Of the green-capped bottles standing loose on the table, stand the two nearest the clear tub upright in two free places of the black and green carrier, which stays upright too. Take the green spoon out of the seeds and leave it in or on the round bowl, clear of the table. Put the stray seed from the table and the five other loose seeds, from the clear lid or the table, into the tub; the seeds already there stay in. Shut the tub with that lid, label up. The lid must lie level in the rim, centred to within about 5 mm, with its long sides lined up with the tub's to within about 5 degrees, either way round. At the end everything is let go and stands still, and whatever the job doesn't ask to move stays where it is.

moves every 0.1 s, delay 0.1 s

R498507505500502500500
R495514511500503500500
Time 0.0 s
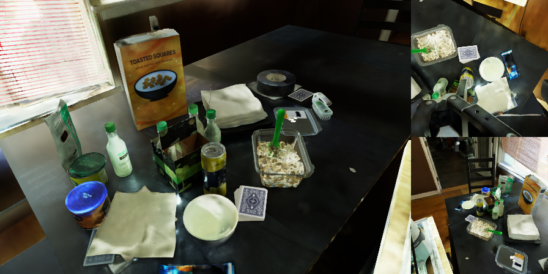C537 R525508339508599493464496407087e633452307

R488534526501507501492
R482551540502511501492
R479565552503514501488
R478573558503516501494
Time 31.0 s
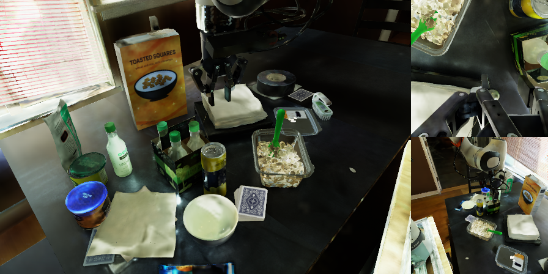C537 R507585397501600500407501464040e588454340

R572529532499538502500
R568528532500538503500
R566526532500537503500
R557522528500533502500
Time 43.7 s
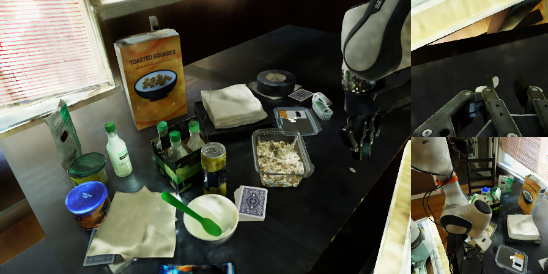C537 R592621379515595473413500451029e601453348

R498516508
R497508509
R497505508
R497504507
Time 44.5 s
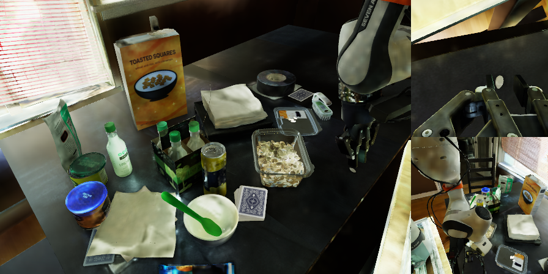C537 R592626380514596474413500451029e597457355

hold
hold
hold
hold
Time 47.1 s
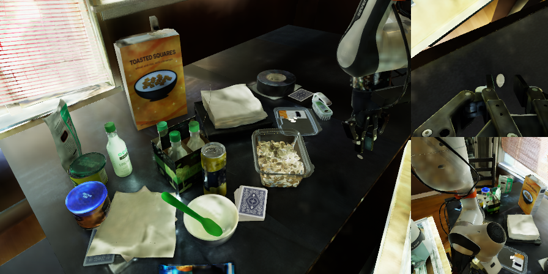C537 R602627394509595471405500470029e601460362

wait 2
R500504499
R499509499
R499509499
R499511500
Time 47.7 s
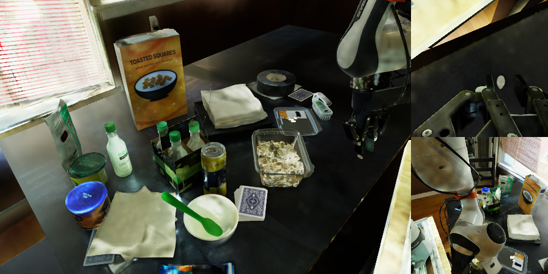C537 R603627393509595470405500470029e600460362

R498512501
R497510502
R497510502
R497509502
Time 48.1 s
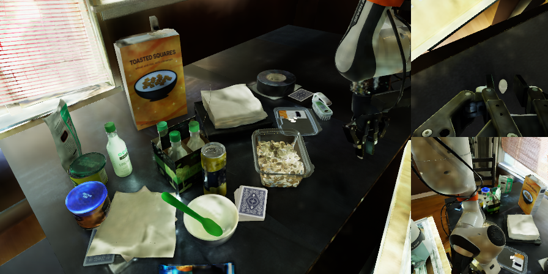C537 R603630393509595469405500470029e599462364

R497508502
R497508502
R496507502
R496507503
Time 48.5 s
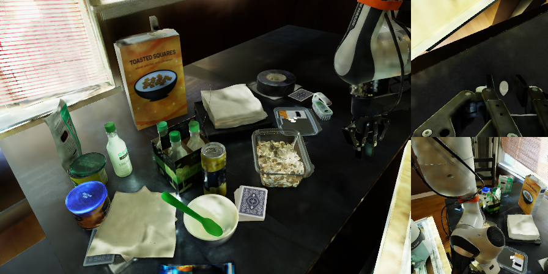C537 R603631392510595469405500470029e598463366

R497507503
R497506503
R497506503
R497505503
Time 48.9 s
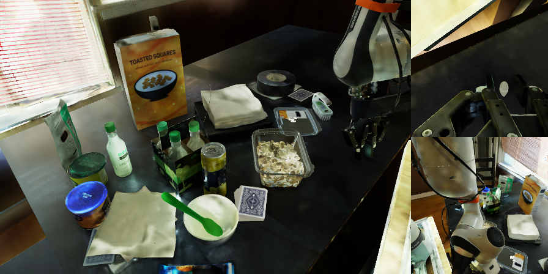C537 R603632392510595469405500470029e598464367

R497505503
R497504503
R497503503
R497503503
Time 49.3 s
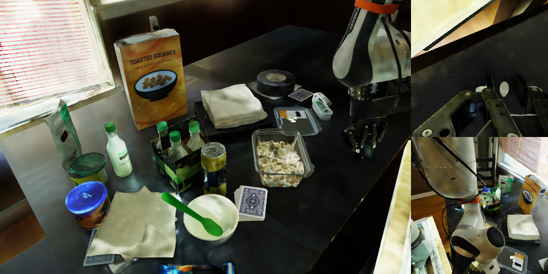C537 R603633392510595469405500470029e598464367

R497503503
R498503502
R499502501
R499502501
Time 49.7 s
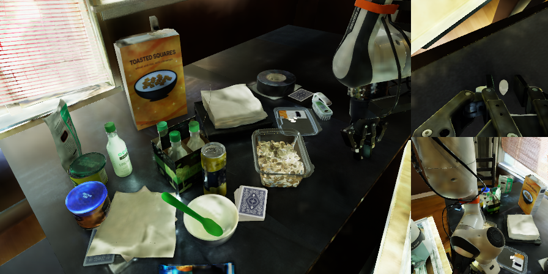C537 R603633393509595470405500470030e598464367

R499502501
R499502501
R499502501
R499502501
R499502501
R499502501
R499502501
R499501501
R499500501
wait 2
R499500501502500500492
R499500501502500500492
R499500500502500500479
R499500498501500500485
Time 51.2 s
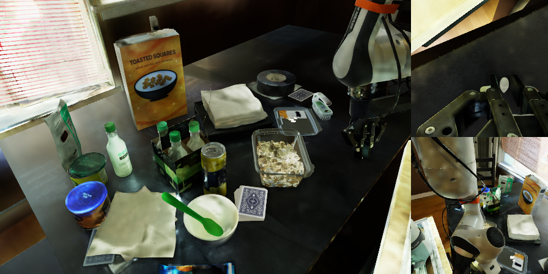C537 R603633394509595471405500470020e598464367

R499500497500500500482
R499500496500500500491
R496492497500500500491
R493483497500500500491
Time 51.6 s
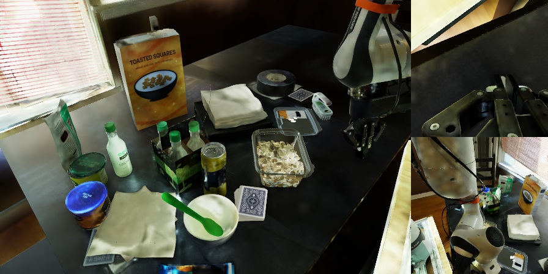C537 R603633394509596472405500470009e598463366

R475465495501495501491
R458447494503491501491
R440433489504487502491
R430425485505485502491
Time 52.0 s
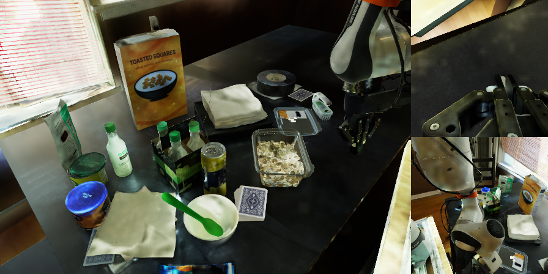C537 R596627395509596474407500464009e598460361

R427423481505484503491
R429424480505484503491
R433427481505484502491
R435429482505485502491
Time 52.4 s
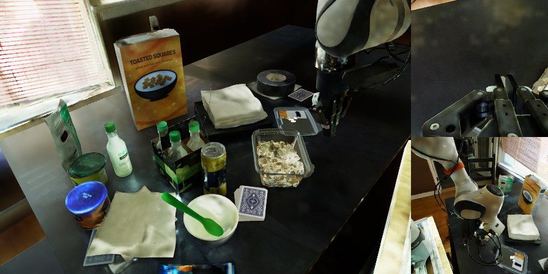C537 R572608391509598482415498448009e602451341

R435449484506484501491
R433468486506483501491
R453512490504489499491
R473550494501494498491
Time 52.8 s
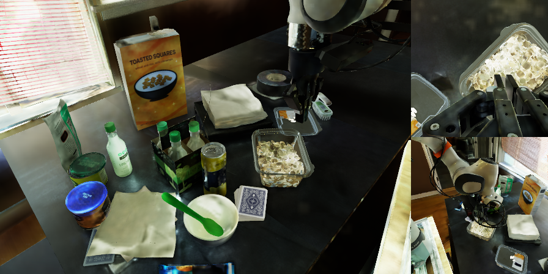C537 R550595386507599490425498433009e605449331

R491571501500499497491
R500579504499500497491
R502564505499501496491
R500546507499501497491
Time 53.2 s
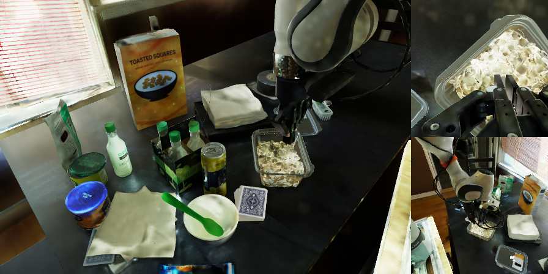C537 R546611384507599491428499431009e594453341

R498525509
R497510511
R498502510
R500499509
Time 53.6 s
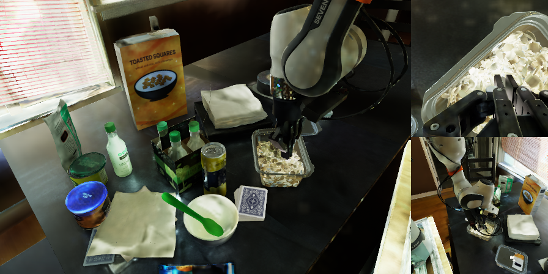C537 R546620384508599490428499431009e586458349

R501498508
R502499507
R502499506
R502499503
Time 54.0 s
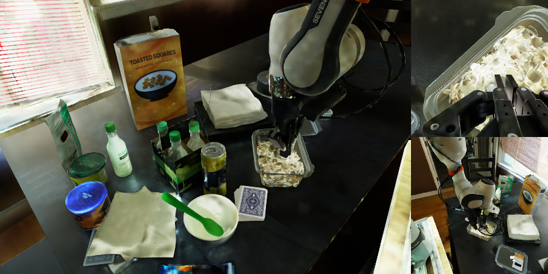C537 R546620385508599490428499431009e586458349

hold
hold
R501500498
hold
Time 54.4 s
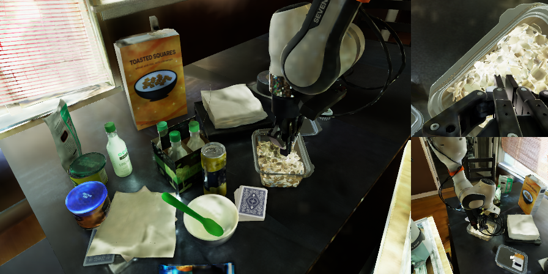C537 R546620386508599491427500431009e586458349

hold
hold
hold
hold
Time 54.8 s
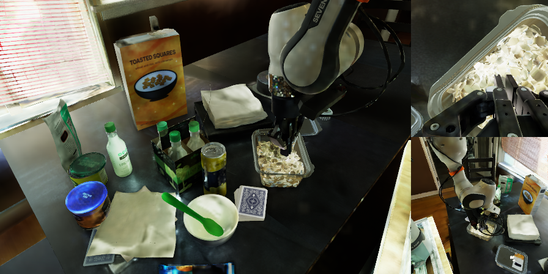C537 R546620386509599490427500431009e586458349

hold
hold
hold
R500500500500500500514
R500500500500500500513
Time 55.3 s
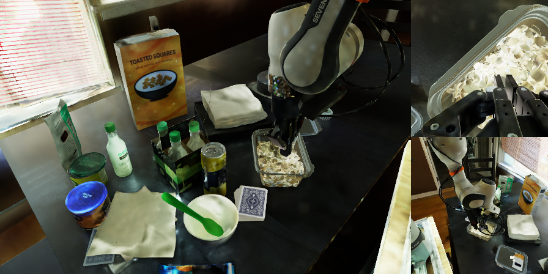C537 R546620386509599490427500431009e586458349

R500500500500500500513
hold
R500491500
R500482500
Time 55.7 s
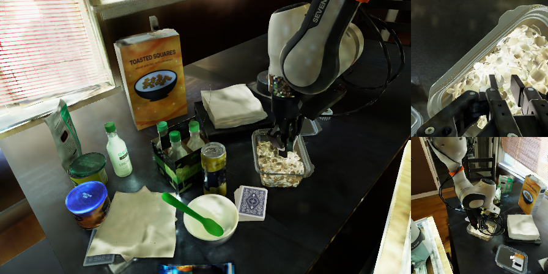C537 R546620386509599490427500431022e586458349

R503460508
R506439515
R516442539504513502500
R525453559506527503500
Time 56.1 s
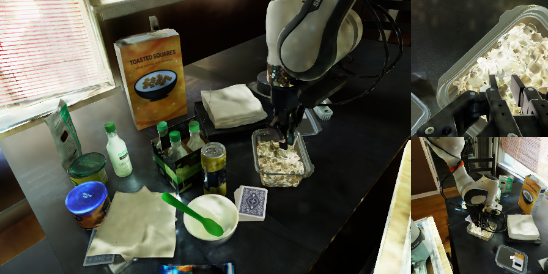C537 R546612389510599490426501433022e590455346

R535478573506535503505
R539500579505537503505
R537514581505537502507
R532523583505537503500
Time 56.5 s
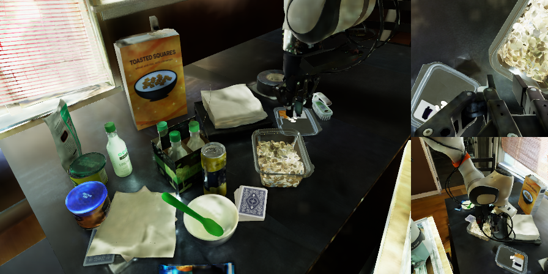C537 R556603410505600494408502460027e597453345

R525536582506537503500
R522546580506537503500
R515556561504526502500
R509562544503515502500
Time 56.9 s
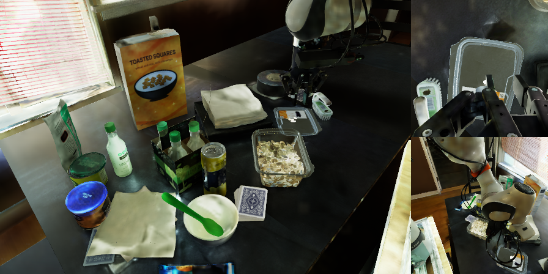C537 R567612434502600498400502499029e592461359

R502554526502507502500
R497543514501504502500
R494526508501502503500
R493513506502501503500
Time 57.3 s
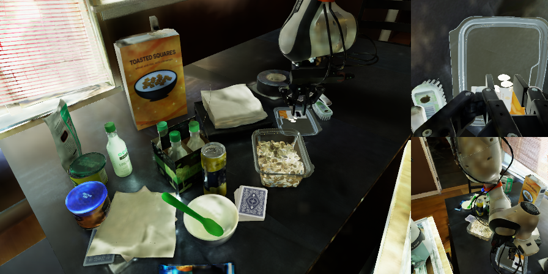C537 R569625439503600498400503505029e587469369

R494504506502500503500
R495501504502500503500
R496501503502501503500
R497502502501501503500
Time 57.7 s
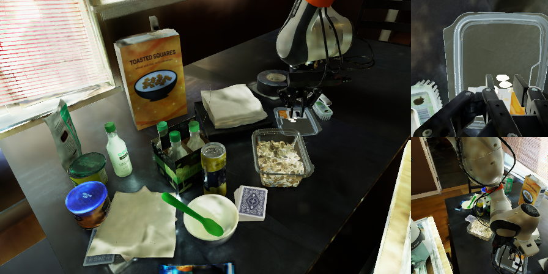C537 R568626440503600498400503505029e586471371

R498502501501500503500
hold
hold
R501501499
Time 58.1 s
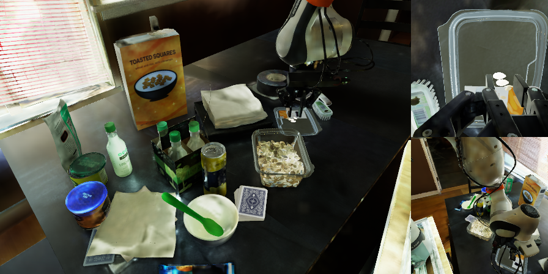C537 R567627441500600499400500506029e587471372

R500500498
R500500498
R500499498
hold
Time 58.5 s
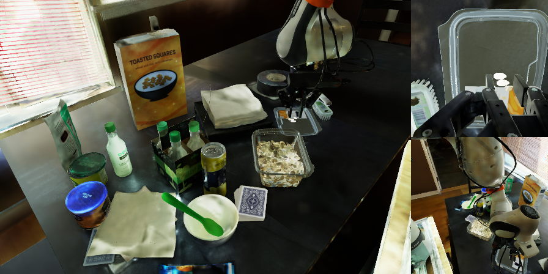C537 R567627441500600499400500505029e587472372

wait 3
R500504499
R500508498
R500509498
R500511499
R499513500
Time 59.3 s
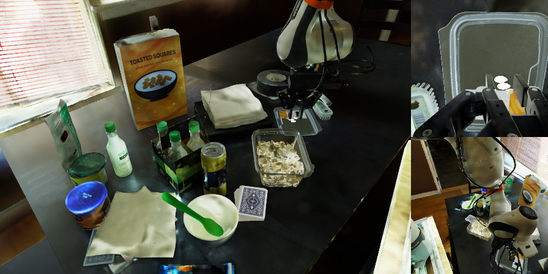C537 R567628440500600499400500505029e586472373

R499511501
R499511502
R499510503
R499508504
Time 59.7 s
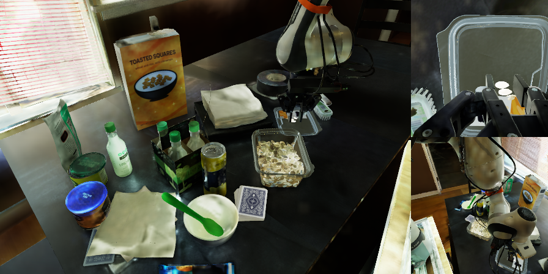C537 R567631439500600499400500505029e586473374

R499508504
R499507505
R499507505
R499507505
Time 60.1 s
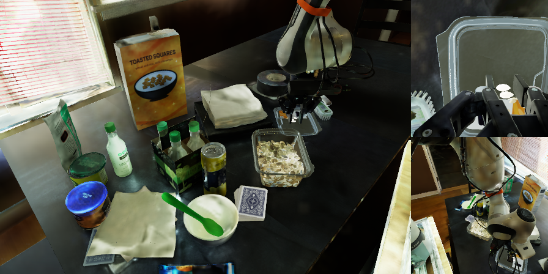C537 R567632439500600499400500505029e586474374

R498506505
R498505505
R498505506
R498504506
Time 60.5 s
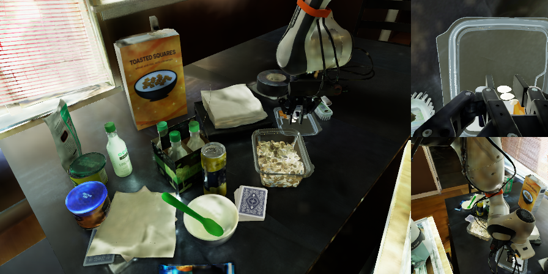C537 R568632439500600499400500505029e585474375

R498504506
R498504505
R499503503
R499503502
R500503500
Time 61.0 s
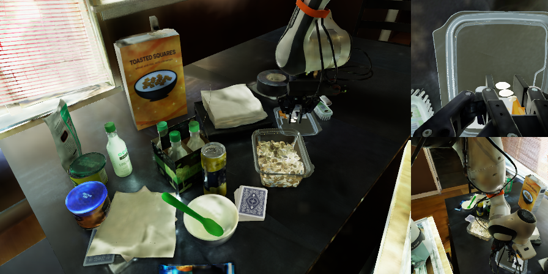C537 R567633440500600500400500505029e585475375

R500503499
R500503499
R500503499
R500503499
R500503499
R500502499
R500503499
R500503499
R500501498
R500500498
R500500498
R500499498
R500500498499500500493
R500500498499500500493
R500500497499499500479
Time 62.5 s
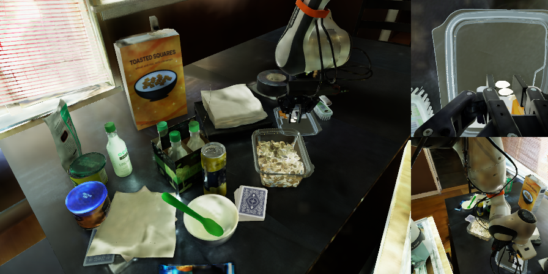C537 R567633441500600500400500505025e585475375

R500500496499499499484
R500500496499500499481
R500501496499500499484
R500493496499500499484
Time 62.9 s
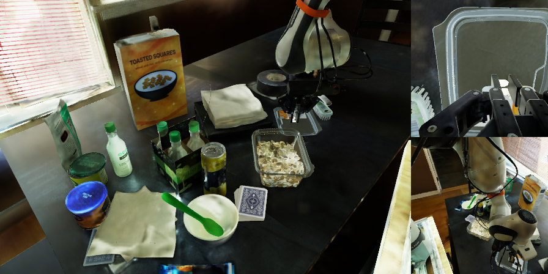C537 R567632441500600500400500505016e586475375

R500485496499500499484
R497464491
R495443487
R487430472500490499490
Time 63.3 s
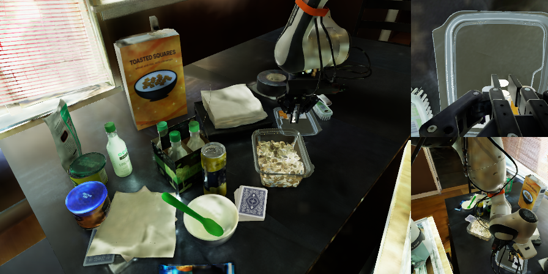C537 R566631440500600498400500504016e586473373

R482424455499481499490
R476435435498473498490
R474448424497468498490
R473459418497466498490
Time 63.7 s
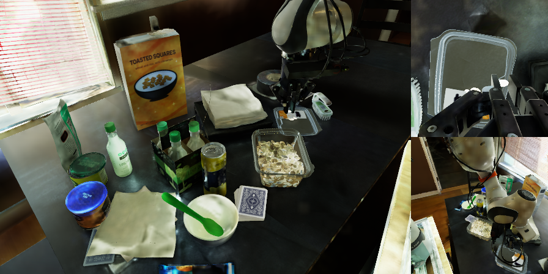C537 R558615430502600495401501485016e588463362

R472466418497465498490
R472470420497464499490
R471472422498463499490
R475489430498466499490
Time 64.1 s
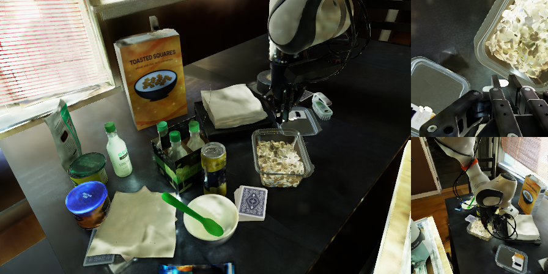C537 R546609405506599491412501452016e590457350

R478506438499469499490
R489523459500479499490
R497535479501488500490
R501534497503494501490
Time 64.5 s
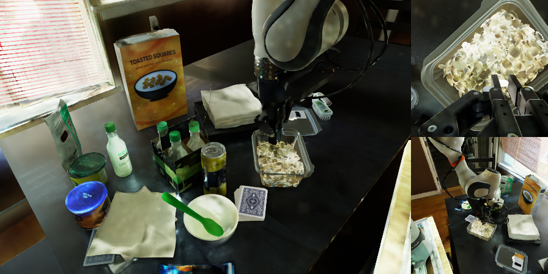C537 R538613385511599488430499428016e587456345

R503529505503497501490
R502517508503498501490
R499505510504499502490
R498498512504499502490
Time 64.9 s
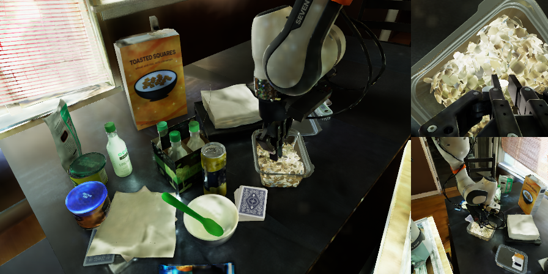C537 R539621383512599488431499427016e582460349

R498494512504499502490
R498494511504499502490
R499494511504499502490
R500494509503499502490
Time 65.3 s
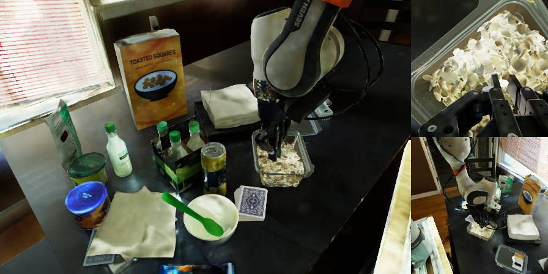C537 R538621384511599489432499427016e581460350

R501495506
R502495502
R502496500
R502497499
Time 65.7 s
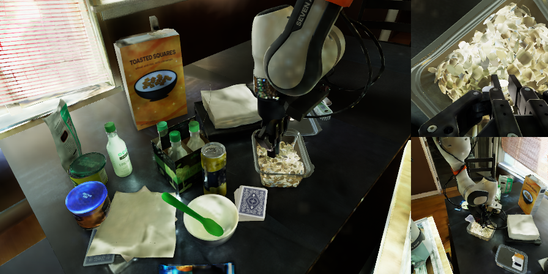C537 R538620386510599491432500426016e582460350

R503498498
R503499497
R502500497
R501500498
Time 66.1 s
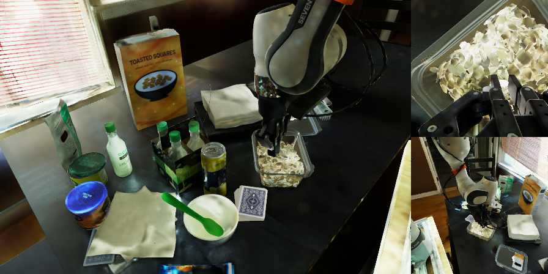C537 R538620386509599491432500426016e582459349

hold
hold
hold
hold
R499500500500500500514
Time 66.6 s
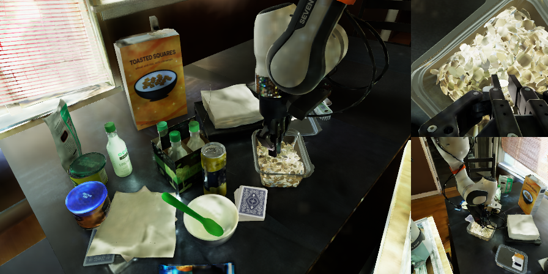C537 R539620386509599491432500426016e583459349

R499500500500500500510
R499500500500500500510
hold
R499492500
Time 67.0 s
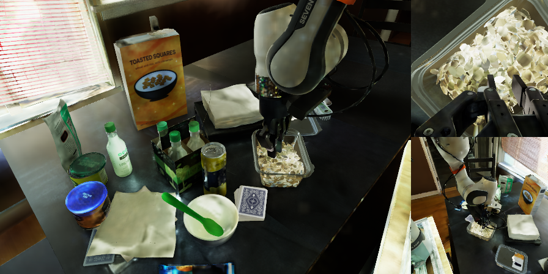C537 R539620386509599491432500426026e583459349

R499484500
R503465508500501500500
R509449515
R520453537501513499500
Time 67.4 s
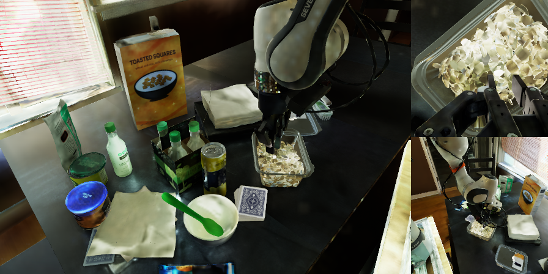C537 R538614388508599492432500427026e586457347

R529463556502524500500
R536484570503531500500
R537502576502533500500
R535514576501533500500
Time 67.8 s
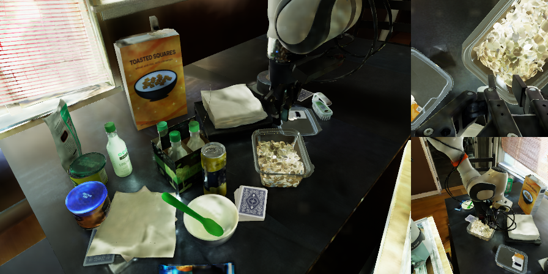C537 R546604404505600495419501442026e593454345

R529521578501533500500
R526526580501533501500
R524528582502533501500
R523535581502534501505
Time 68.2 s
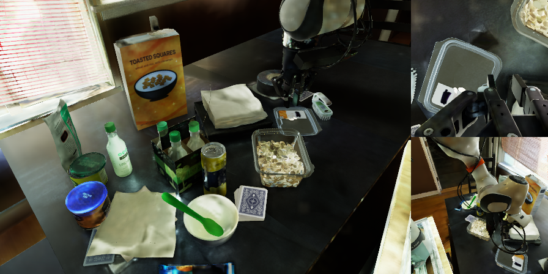C537 R558606426502600497404501470026e593458354

R522541579503535501505
R514549563502526501500
R508556547501516500500
R500551528499508500500
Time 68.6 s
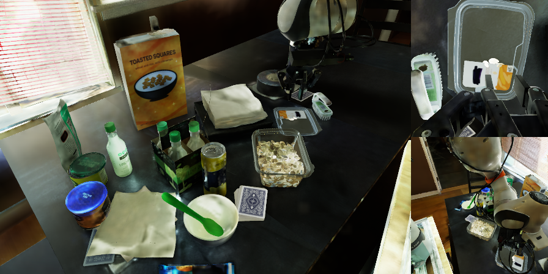C537 R566614446500600500400500499031e589466366

R494544516499505500500
R491530509499503501500
R490518506
R492511505
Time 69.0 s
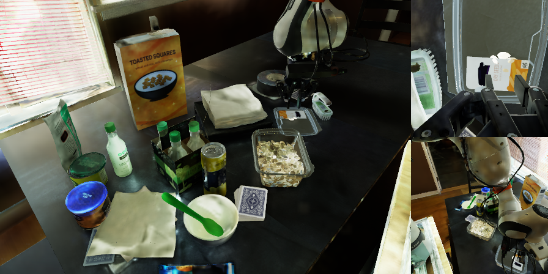C537 R568624450501600500400501503031e586473374

R493508504
R494508504
R494508502
R495508502
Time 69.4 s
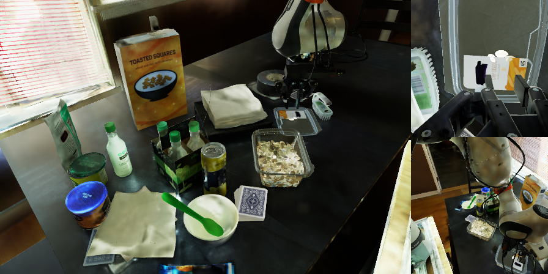C537 R567625451501600500400501504031e586474374

R497507501
R499505501
R500502501
hold
